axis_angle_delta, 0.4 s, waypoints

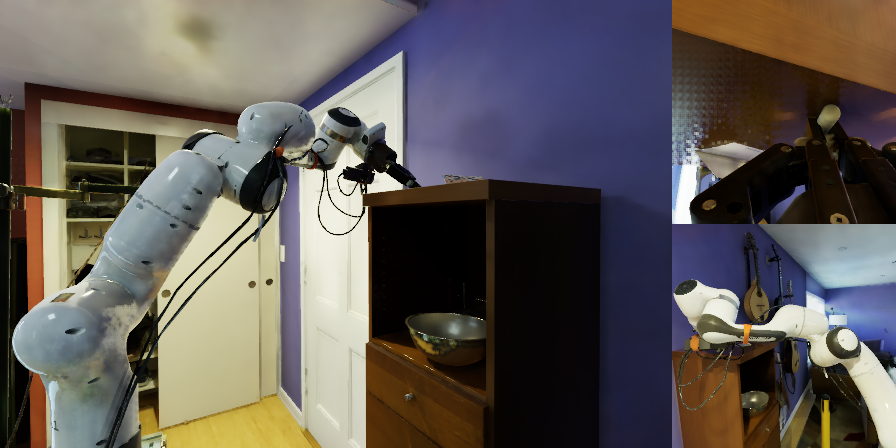R 703 78 618, 38 -64 -67, 86 51 0, 9. Camera 114 -625 533, 44 90 -1, 90 -44 0

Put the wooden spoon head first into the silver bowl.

position: -1.0 0.0 6.2; rotation: -0.77 0.32 0.54 0.1; gripper: 0.0
